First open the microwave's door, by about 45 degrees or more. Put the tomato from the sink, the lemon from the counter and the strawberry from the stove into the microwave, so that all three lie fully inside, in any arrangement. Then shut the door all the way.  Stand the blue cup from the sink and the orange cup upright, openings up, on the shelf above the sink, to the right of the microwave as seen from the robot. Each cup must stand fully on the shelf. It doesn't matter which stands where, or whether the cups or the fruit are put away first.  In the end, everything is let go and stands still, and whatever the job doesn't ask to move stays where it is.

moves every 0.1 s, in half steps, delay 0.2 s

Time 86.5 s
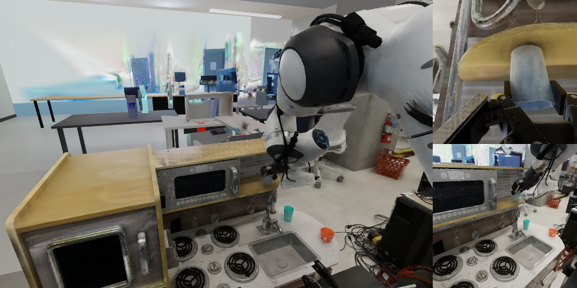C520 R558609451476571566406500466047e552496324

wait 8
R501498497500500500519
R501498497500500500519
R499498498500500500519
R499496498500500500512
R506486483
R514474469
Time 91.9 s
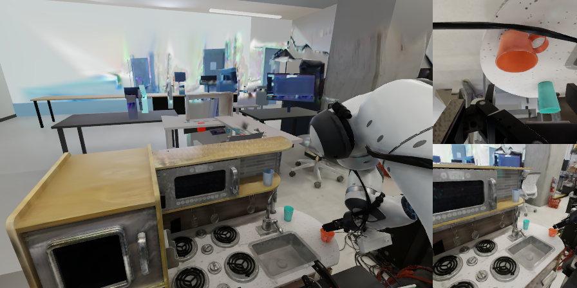C520 R625661430479575562405499469080e577524344

R505506515506500500500
R505502515507500502500
R505502513507500502500
R505502513507500502500
R505504509
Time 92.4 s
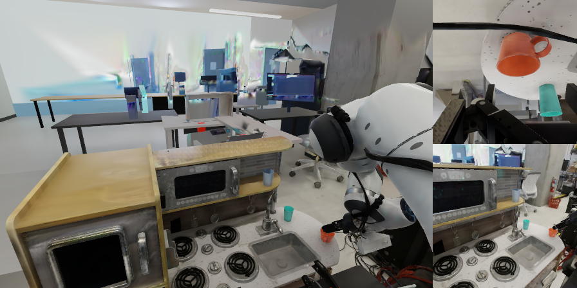C520 R625662431479575563405500469080e578526345

R502504506
R501502504
hold
hold
hold
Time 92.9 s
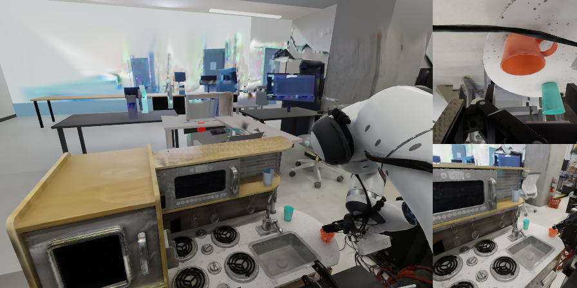C520 R626663432478573565405500469080e579527345

hold
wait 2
R499518503500502500500
R496536506
R497550510500504500500
R500558511
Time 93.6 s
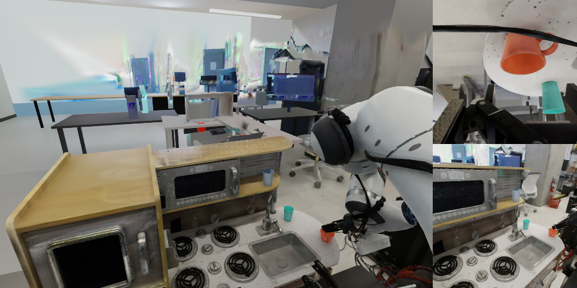C520 R625664432479573565405500469080e579529346

R504556511
R507550512
R509540512
R508534510
R507522508
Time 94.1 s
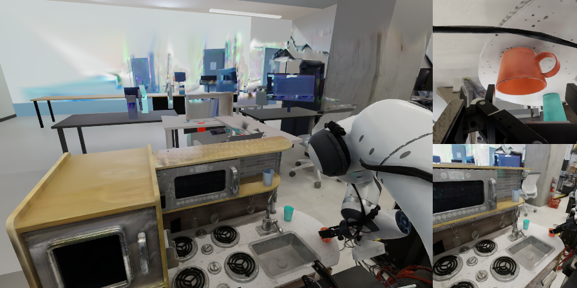C520 R624672433478572566405499470080e579535347

R507514506
R507508506
R506504504
R507504502
R504504501
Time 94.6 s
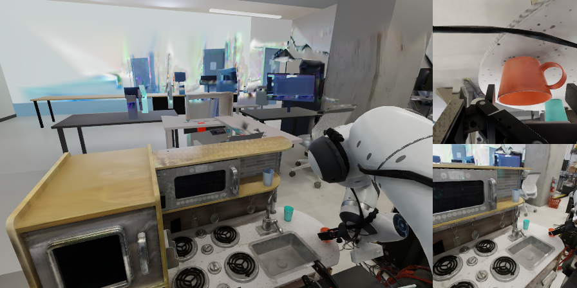C520 R625675435479572566405499470080e580538347

hold
hold
R499500498500502500460
R499498498500500500460
R499498498500500500460
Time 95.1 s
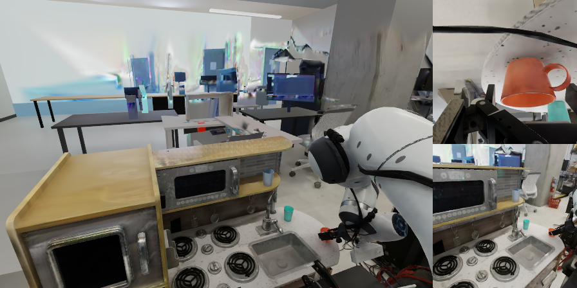C520 R625675435480573566404500471071e580538348

R499498498500500500460
R499498498500500500460
R499496498500500500460
R495478498500500500460
R490462497
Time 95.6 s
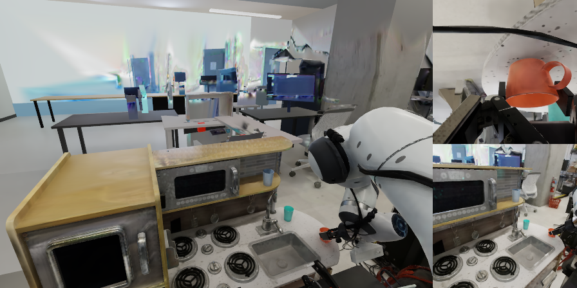C520 R625675435480573566404500471057e580538347

R475434494
R456410491
R423388481500502500490
R396372472
R376366464
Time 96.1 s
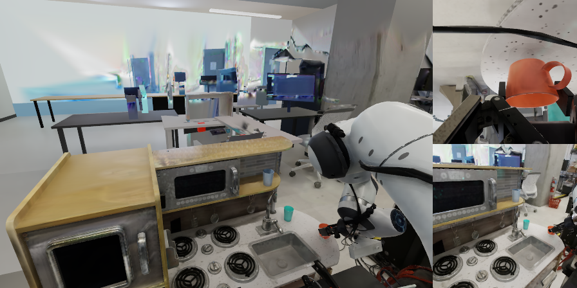C520 R621666437481572567404501472057e576530345

R402398464
R401398457
R401398455
R392388454
R378376457
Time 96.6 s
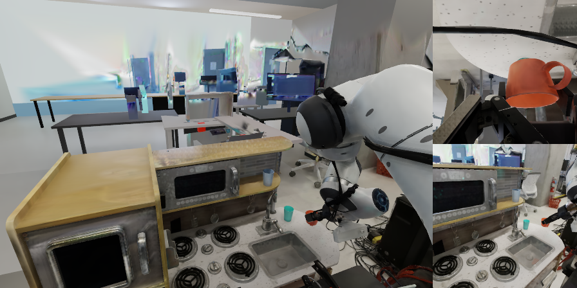C520 R602649435481573566404501472057e566513338

R407402462
R405400460500500506490
R402400459500500506490
R391392459500500506490
R375382461500500506490
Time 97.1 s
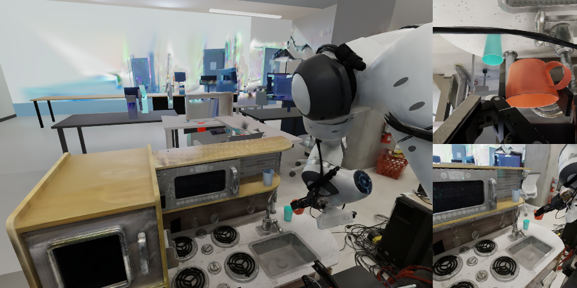C520 R586634433481573566404502471057e560500329

R367378461499500509490
R364384465499500509490
R365392469498500511490
R381414484497500510490
R397436497497500510490
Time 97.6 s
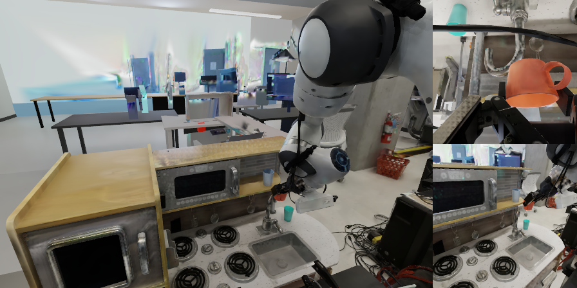C520 R562614430479572566405502469057e557489318

R431460504498500507490
R445478529497500503490
R450490550498500501490
R461496550
R464512558497500499490
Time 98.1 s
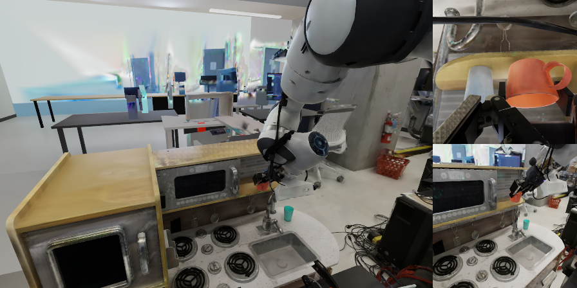C520 R545605433476572566406499467057e555486313

R471524555
R476528556
R482532549
R486532543
R490530536
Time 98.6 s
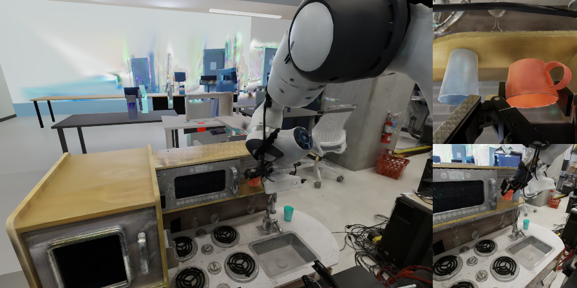C520 R539607440476572565406500465057e552491318

R492526531
R496518523498502501490
R496516518
R495518517
R495520515
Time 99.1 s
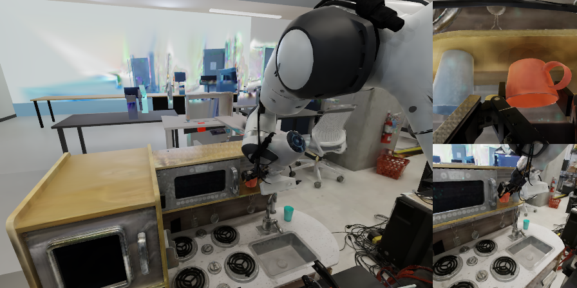C520 R538610444476572565406501465057e550495321

R495522515
R494518513
R496512512
R495508510
R497504510
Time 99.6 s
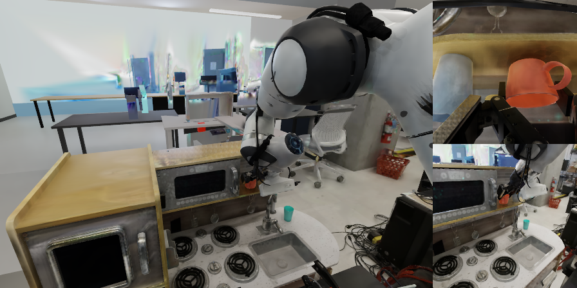C520 R538613445477573565406501465057e549496322

R496504508
R496504508
R498504505
R498504505
R499502503
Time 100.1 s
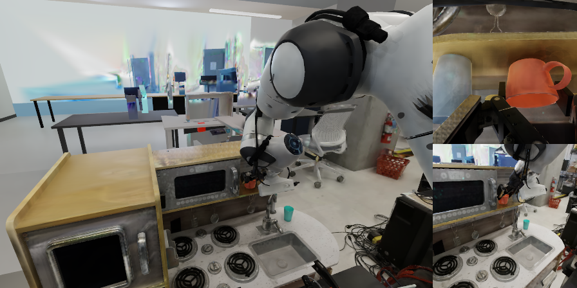C520 R538613446477572565406500466057e549497323

hold
hold
hold
hold
R499498498500500500519
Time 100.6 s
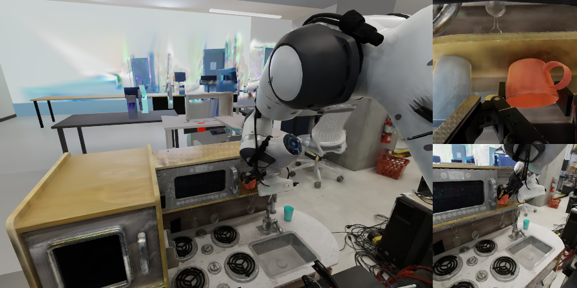C520 R538614446477573565406500466057e548498323

R499498498500500500519
R499498498500500500519
R499498498500500500511
R506484481
R512470464
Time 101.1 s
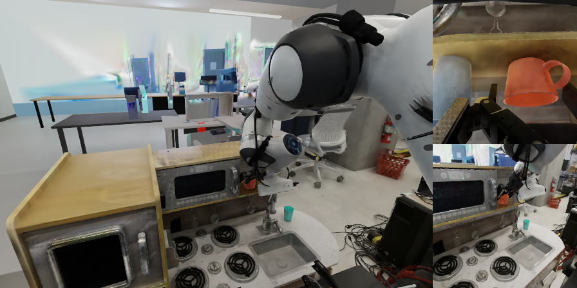C520 R538614446477573565406500466076e549497323

R522458437
R529448411
R529448400
R527452394500498500512
R524460397500496500512
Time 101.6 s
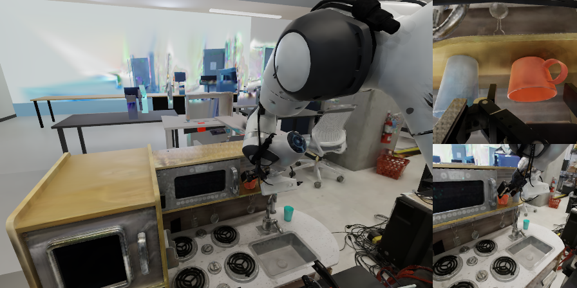C520 R541609440478573565405500468076e550493319

R523468404500496500509
R518474415
R511478430
R508482440
R505484449
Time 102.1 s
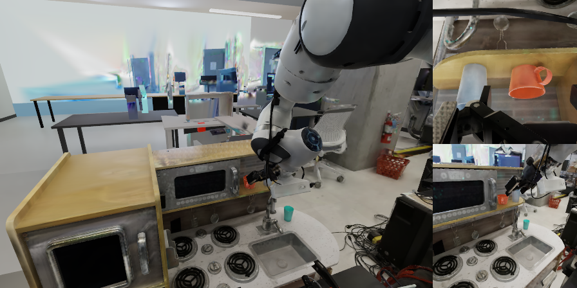C520 R546605427478574564405500468088e554484310

R504486454
R504486458
R505486460
R505484460
R505484462
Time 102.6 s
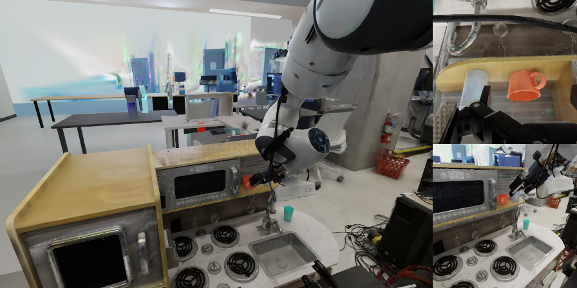C520 R547604423478574564405500468088e556481307

R503486467
R500486472
R498488477
R497488480
R498488482
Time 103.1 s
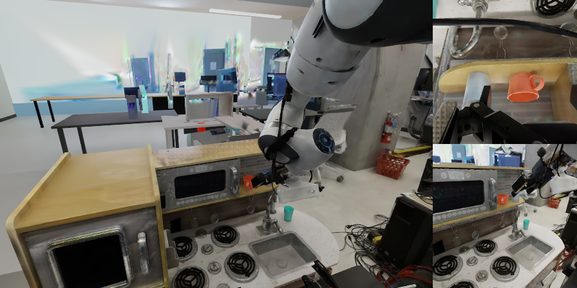C520 R548604421478574564405500468088e557480305

R498490482
R499490485
R500490489
R500494494
hold
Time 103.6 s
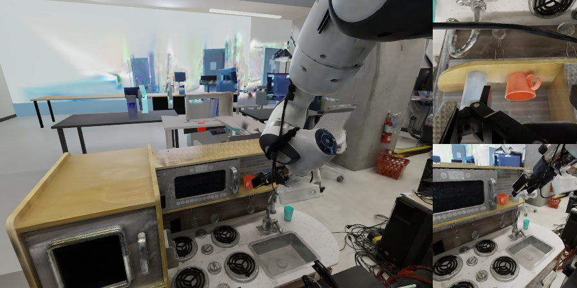C520 R548603419477573564406500467088e558479304

hold
R499504503
R499504504
R501504504
R501504504
R501504504
R501504504
R501504504
R501504504
R501504504
R501504504
R501502504
R499502504
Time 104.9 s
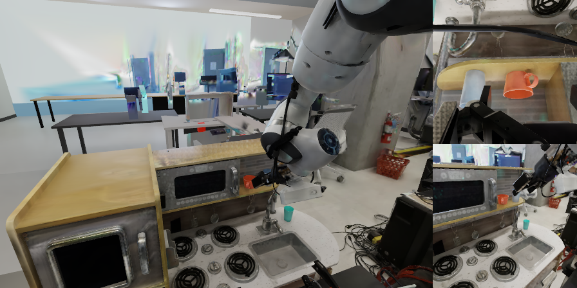C520 R548602418477573565406500466088e559478303

R500500506
R500498506
R499498504
hold
hold
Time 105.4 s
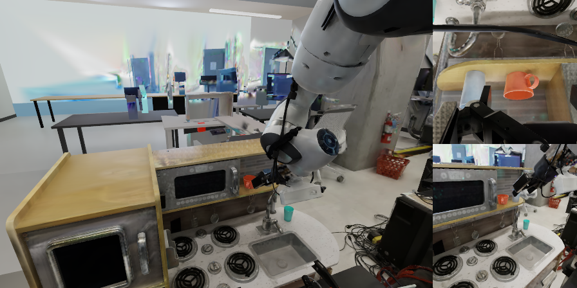C520 R547602418477573565406500466088e558479303

hold
hold
hold
hold
hold
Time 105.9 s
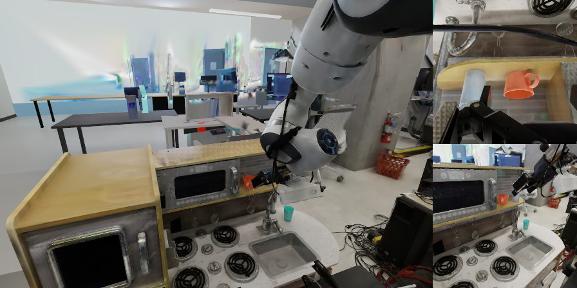C520 R547602418477573565406500466088e558479304

hold
hold
hold
hold
hold
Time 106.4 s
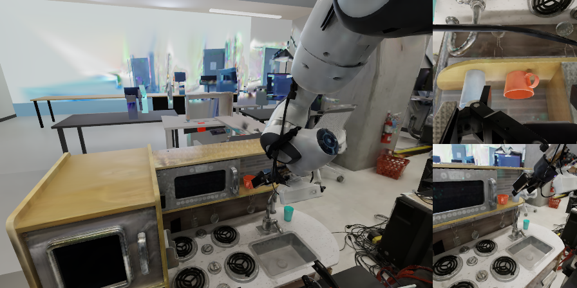C520 R547602418477573565406500466088e558479304

hold
hold
